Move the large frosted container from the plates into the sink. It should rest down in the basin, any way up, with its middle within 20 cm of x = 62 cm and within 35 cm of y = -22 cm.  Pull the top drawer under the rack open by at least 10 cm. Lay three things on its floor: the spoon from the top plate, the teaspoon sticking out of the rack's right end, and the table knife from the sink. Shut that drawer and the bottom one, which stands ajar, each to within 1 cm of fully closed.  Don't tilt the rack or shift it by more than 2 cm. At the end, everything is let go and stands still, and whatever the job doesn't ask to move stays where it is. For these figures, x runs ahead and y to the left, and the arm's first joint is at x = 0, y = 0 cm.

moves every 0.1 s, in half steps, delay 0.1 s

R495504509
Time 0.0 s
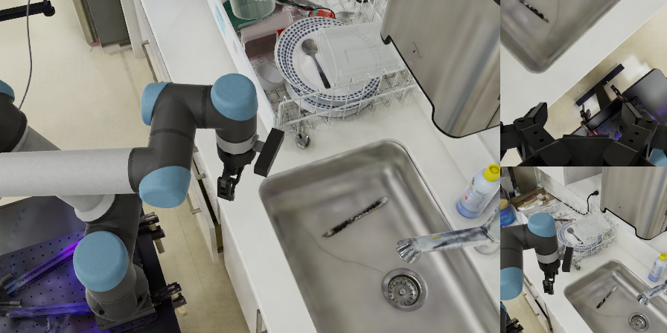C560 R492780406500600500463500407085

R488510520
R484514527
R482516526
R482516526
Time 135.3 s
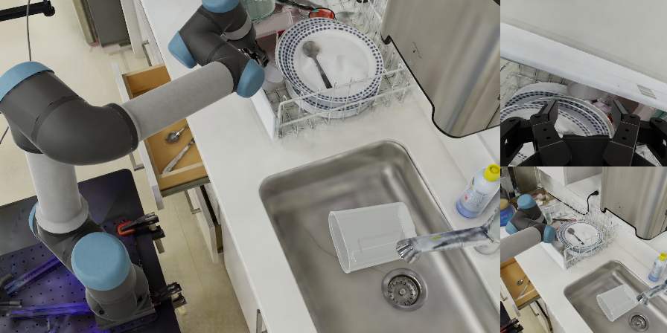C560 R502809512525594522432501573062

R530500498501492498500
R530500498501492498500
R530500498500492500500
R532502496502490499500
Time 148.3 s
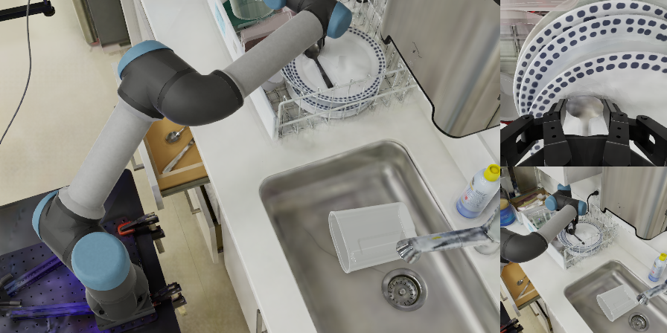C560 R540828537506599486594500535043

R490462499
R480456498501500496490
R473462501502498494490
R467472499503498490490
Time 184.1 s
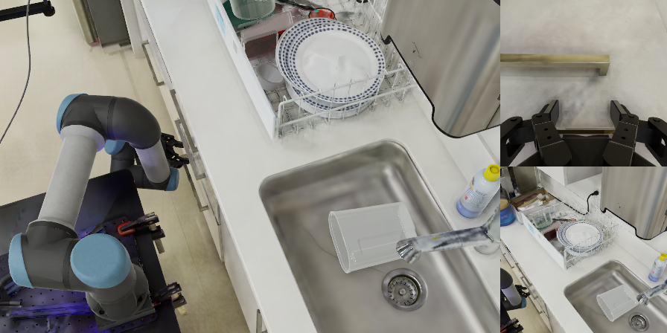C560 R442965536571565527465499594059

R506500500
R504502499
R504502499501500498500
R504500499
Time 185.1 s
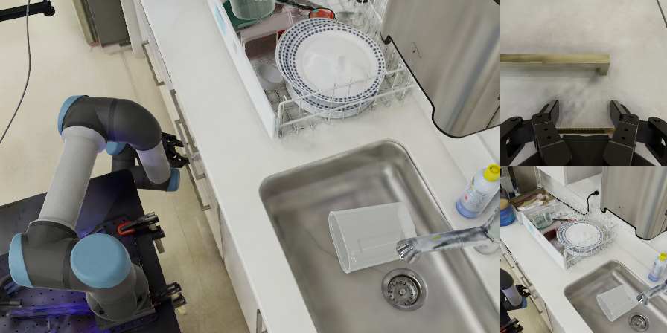C560 R444965536572563527465499594059

R475474487496500507525
R453454481492500514523
R443444482493500519510
R444446484493498517500
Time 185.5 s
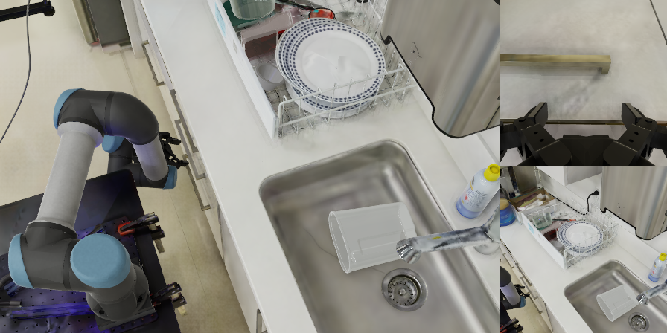C560 R439960533569568525466501594084

R455458490496498513500
R474476497498498508500
R485488500
R493496504
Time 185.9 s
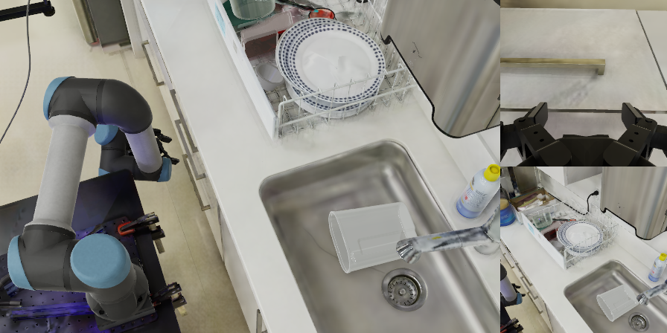C560 R433954531563574523465501594084

R493496502
R493496502
R493496502
R495498503
hold
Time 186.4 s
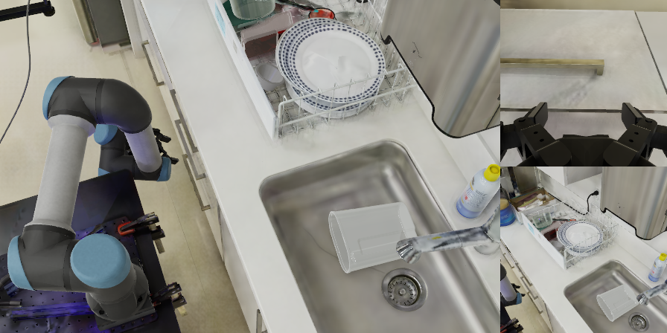C560 R432954531563574523465501594084

hold
hold
hold
hold
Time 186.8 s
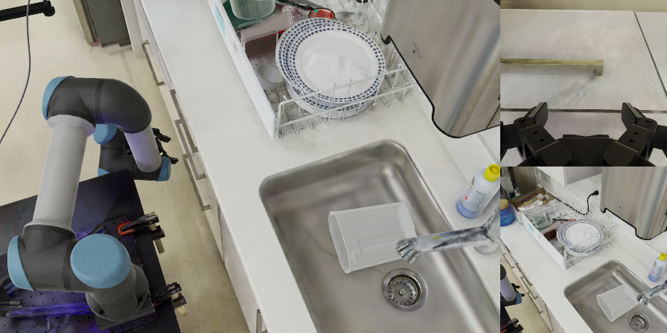C560 R432954531563574523465501594084

hold
hold
hold
hold
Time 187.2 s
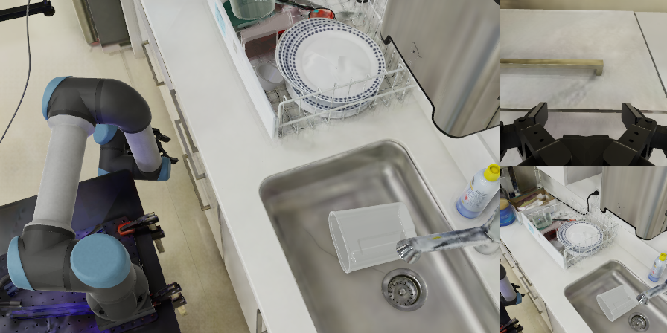C560 R432954531563574523465501594084

hold
hold
hold
hold
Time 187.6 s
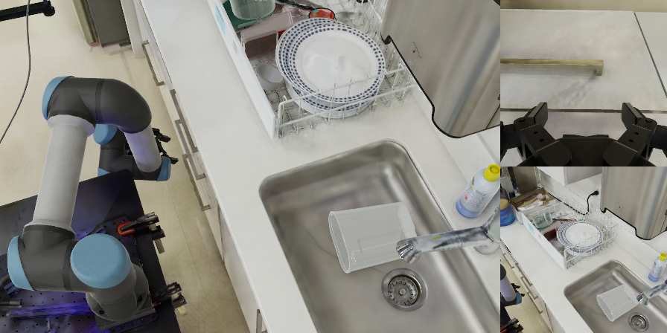C560 R432954531563574523465501594084

done
